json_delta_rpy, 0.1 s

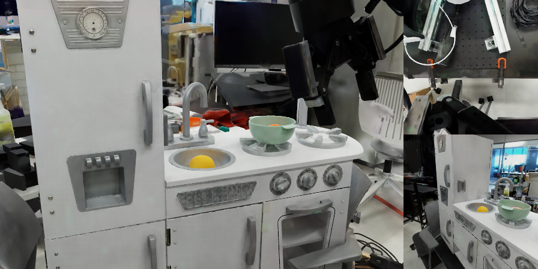R 291 149 243, -26 -21 -94, -1 98 -21, 88. Camera -6 618 376, 75 -59 -30, -62 -79 0

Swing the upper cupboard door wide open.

{"arm": {"position": {"x": 16.7, "y": -9.0, "z": -2.6}, "rotation": {"roll": -2.9, "pitch": -3.2, "yaw": -1.8}, "grip": 1.00}}
